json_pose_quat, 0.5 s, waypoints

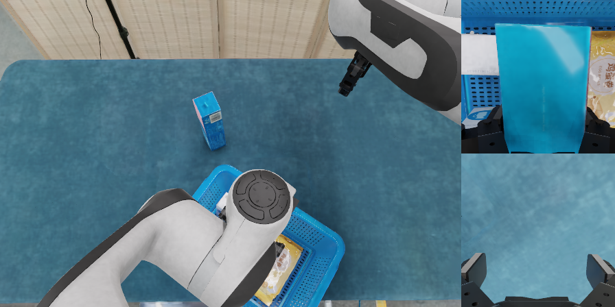R 603 -287 276, 0 0 -100, 81 -59 0, 85. L 294 -63 139, -1 -1 -100, -57 -82 1, 49. Camera 199 -22 824, 39 -1 -92, -1 -100 0
{"right": {"position": [0.603, -0.287, 0.276], "rotation": [0.001, -0.891, -0.455, 0.001], "gripper": 0.085}, "left": {"position": [0.294, -0.063, 0.139], "rotation": [0.005, 0.954, -0.299, -0.003], "gripper": 0.049}}

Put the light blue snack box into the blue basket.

{"right": {"position": [0.603, -0.286, 0.276]}, "left": {"position": [0.295, -0.062, 0.123], "rotation": [-0.002, 0.954, -0.298, -0.001]}}
